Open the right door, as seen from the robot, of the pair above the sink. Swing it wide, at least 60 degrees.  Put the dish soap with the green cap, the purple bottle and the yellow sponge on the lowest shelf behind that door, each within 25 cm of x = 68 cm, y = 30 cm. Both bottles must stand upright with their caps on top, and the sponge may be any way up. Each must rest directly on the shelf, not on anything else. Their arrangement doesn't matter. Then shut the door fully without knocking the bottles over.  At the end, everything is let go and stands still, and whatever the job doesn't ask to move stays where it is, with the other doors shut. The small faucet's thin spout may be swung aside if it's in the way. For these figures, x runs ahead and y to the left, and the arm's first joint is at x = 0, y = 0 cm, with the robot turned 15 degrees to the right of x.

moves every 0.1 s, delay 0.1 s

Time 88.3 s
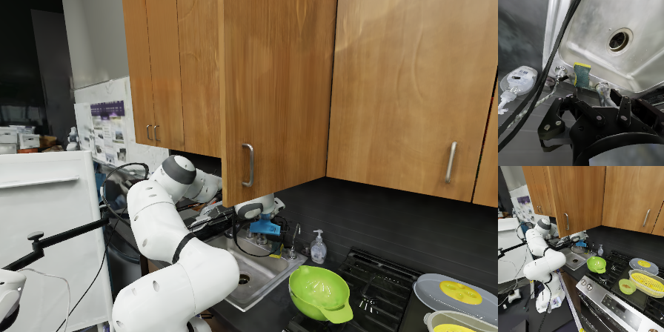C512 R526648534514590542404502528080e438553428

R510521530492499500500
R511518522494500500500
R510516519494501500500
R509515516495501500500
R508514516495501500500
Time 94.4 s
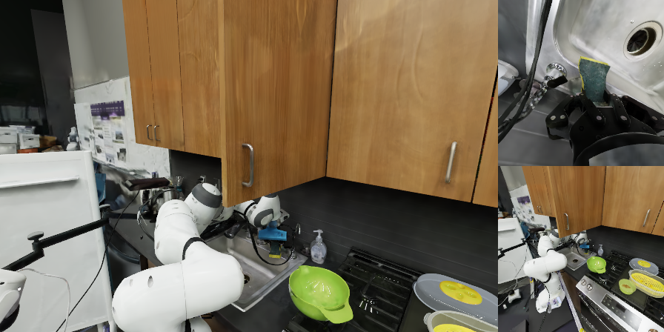C512 R536673548513595527403506525045e456578440

R505509511504502500460
R503508509503501500460
R501506505
R499506502
R498506500
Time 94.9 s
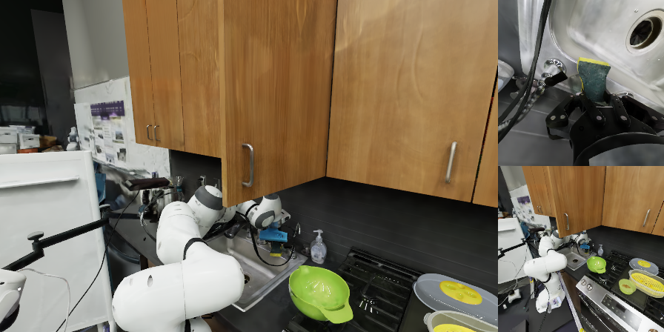C512 R537674551513594531404504527045e458580440

R498506499
R498506499
R498506499
R498506499
R498506499
R498506498
R498506498
R498506498
R498506498
R493495496
R489484493
R484473490
R479462487
R476453481
R474449474
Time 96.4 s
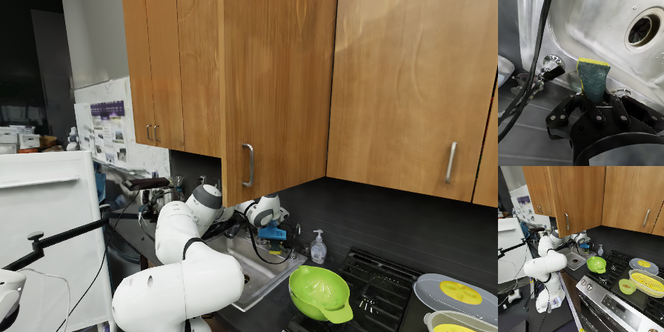C512 R535668552514593533404505527045e455577439

R474451462498502503490
R475455450497503505490
R475457434497504505490
R473457422497504504490
R475469433496502504490
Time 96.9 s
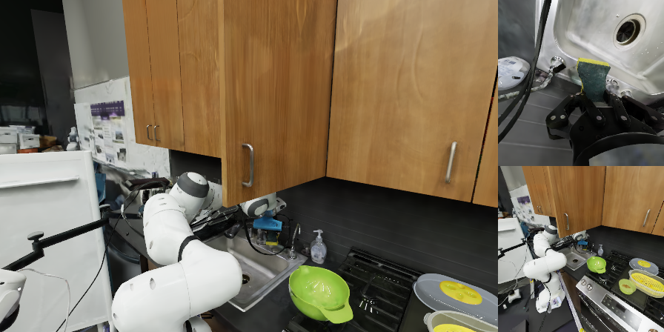C512 R531652543516592534406505533045e443565434

R469463435496500500490
R465456437496499496490
R463445439497499491490
R467459448497499494490
R465459448497499494490
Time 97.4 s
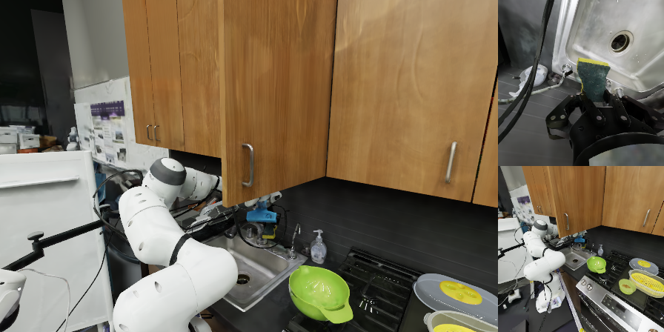C512 R524633530524590536407512534045e428553422

R469456448496501494490
R473447447496502493490
R474439449497503495490
R475437450497504498490
R479439450497506502490
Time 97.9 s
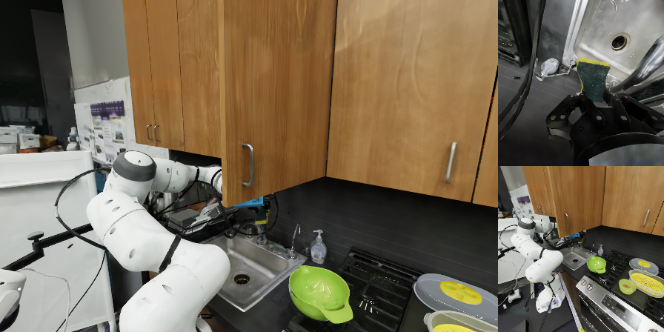C512 R515607521536585537410523536045e415546407

R484442451497507504490
R489443453497508506490
R493444455497508507490
R495444458497509508490
R496443462498509509490
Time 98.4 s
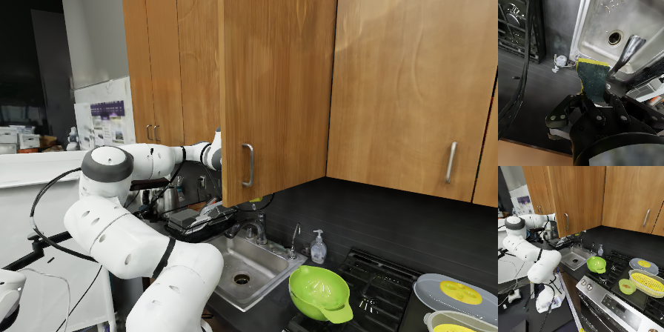C512 R510577512538584538413520544044e410540396

R497442465498510510490
R498442466498510511490
R500444468498510512490
R502446470499510513490
R506459474498508512490
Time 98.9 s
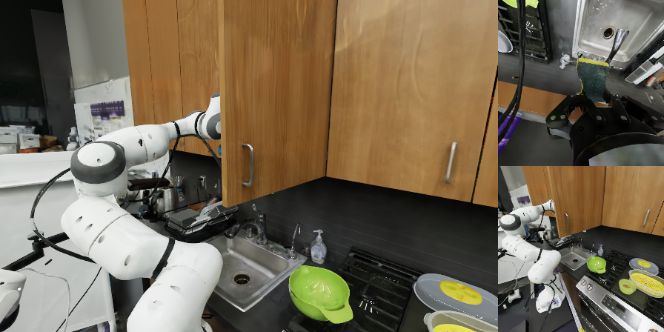C512 R508551506537584539417512554044e411537393

R510472477497506512490
R511492480496504510490
R512506482495503509490
R511514482494502507490
R510518482494502506490
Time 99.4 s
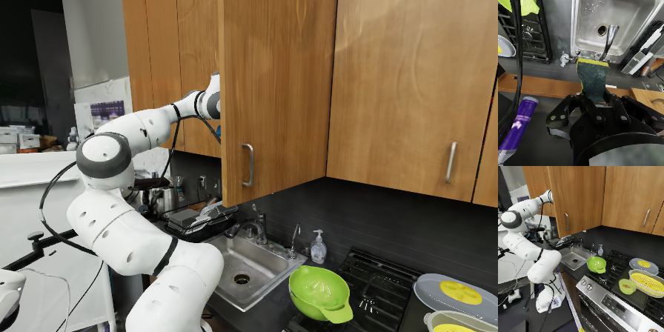C512 R507536504534585540419505558044e416532393

R509518482494502506490
R509518482494502506490
R508516485495501506490
R507512491497501504490
R504508496499500503490
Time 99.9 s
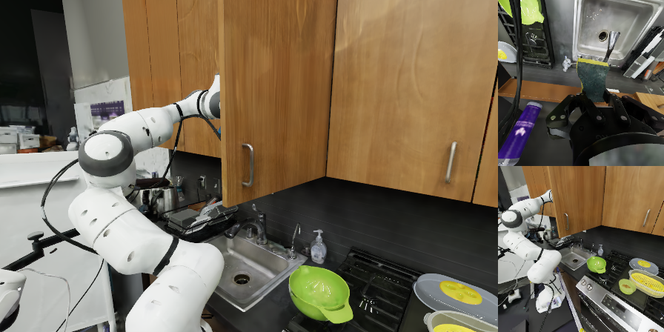C512 R509539500532588535420506560044e417530393

R500505499
R498502500
R497500501
R497500501
R497499500
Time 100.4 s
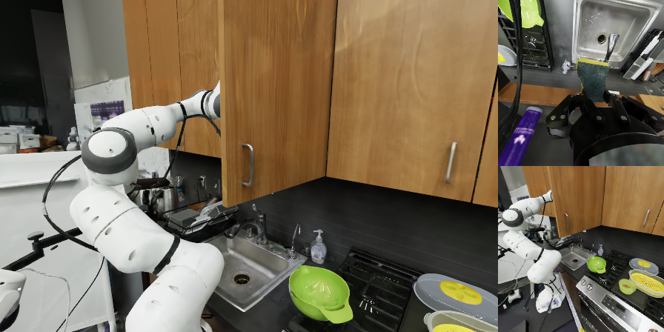C512 R510541500529589534420504559044e418529392

R498499500
hold
R501499499
R502499498
R503499498
R502499499
R502499499
R502499499
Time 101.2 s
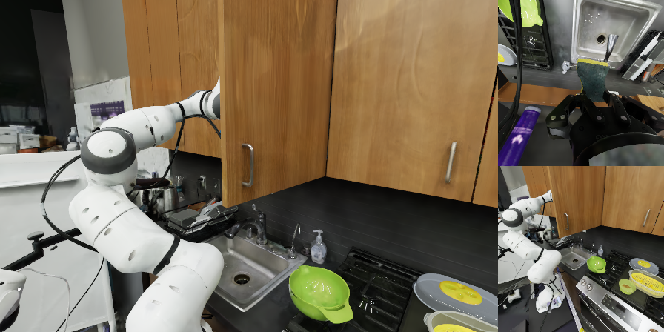C512 R509541500530589535419504559044e418529392

hold
hold
hold
hold
hold
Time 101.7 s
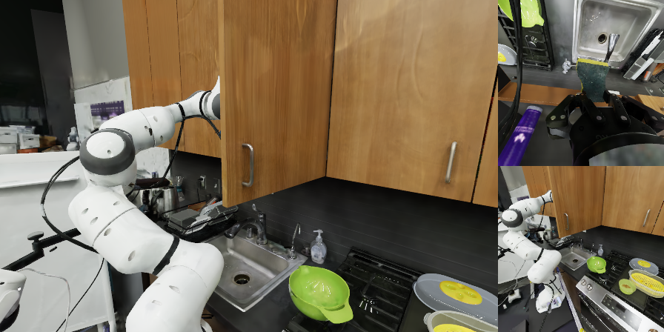C512 R510541500531589534420505559044e418529392

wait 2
R507488500503501499490
R514477499505502498490
R526461502509503497490
R535451505511504496490
R539454514511503497490
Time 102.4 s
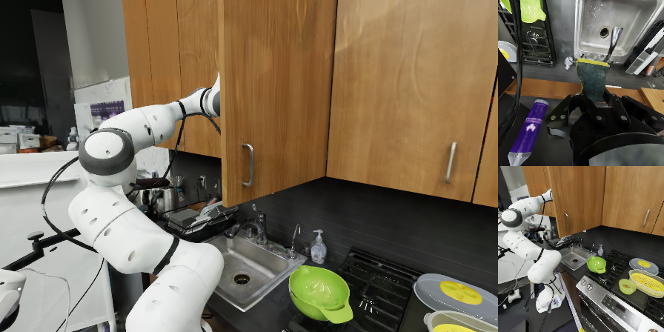C512 R515534499535585538422505562044e419529392

R539462524509502499490
R534472528508500501490
R533481536506499503490
R532487541505498504490
R527490539505497504490
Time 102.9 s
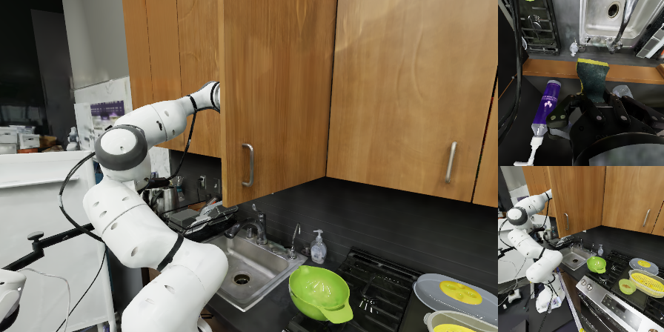C512 R529524503543580542425505566044e426527398

R527491541504497504490
R527492543504497504490
R522491540504497504490
R523492540504497504490
R521491537505497504490
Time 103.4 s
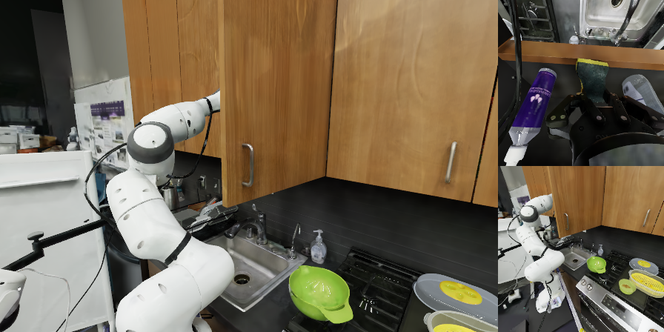C512 R541526516543580542426505567044e439526408

R518489534505497504490
R512492529505497504490
R507494524505497504490
R501494519505497504490
R496495515505497503490
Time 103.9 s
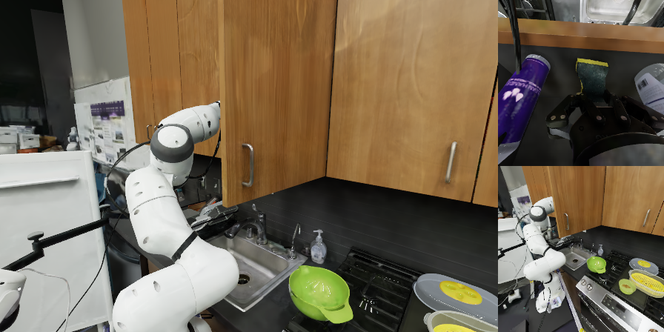C512 R548530524542581542425504567044e448528413

R494497512505497503490
R493498511505497503490
R494501509505497504490
R494501508505497504490
R493503508505497503490
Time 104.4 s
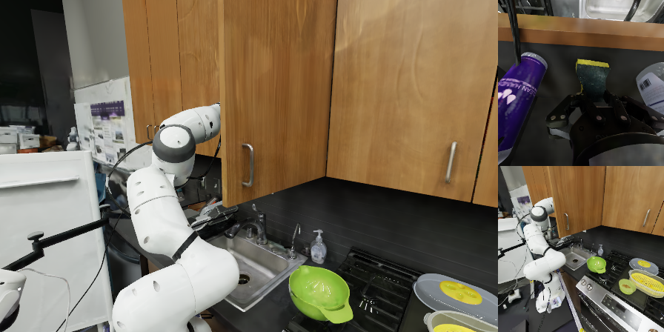C512 R549531525542580542425504566044e448528414

R492504507504497503490
R492504507504497503490
R491503507503497503490
R491502506503497503490
R491501506503497503490
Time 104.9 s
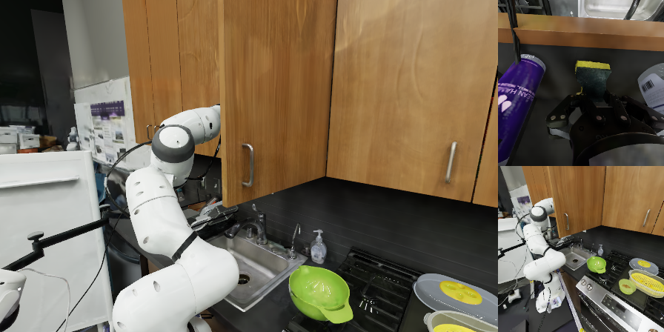C512 R549532525542580543426503567044e448528414

R491500506503497503490
R492500506503497503490
R492499506503497502490
R494498504502497502490
R496498502
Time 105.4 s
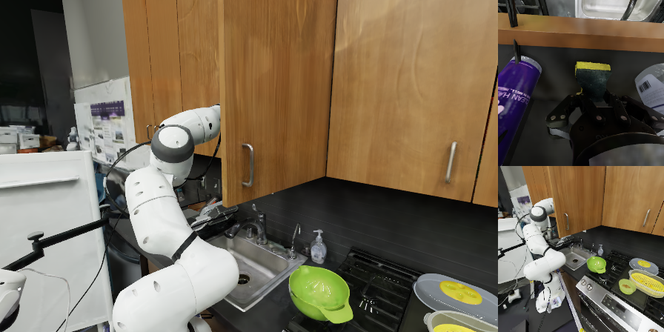C512 R547533527540580545424500566044e447528413

R498498501
R499498500
R499498499
R499498499
R500498499
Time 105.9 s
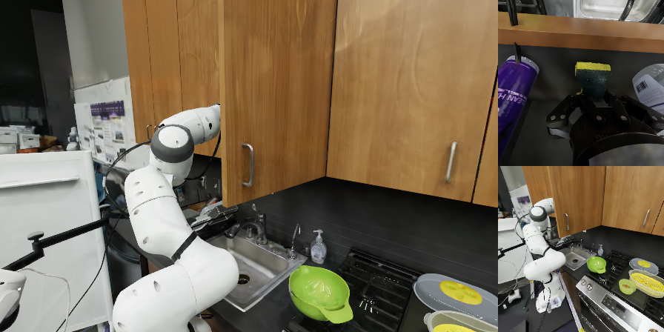C512 R547533527539580546424499565044e447528413

R500498499
hold
hold
hold
hold
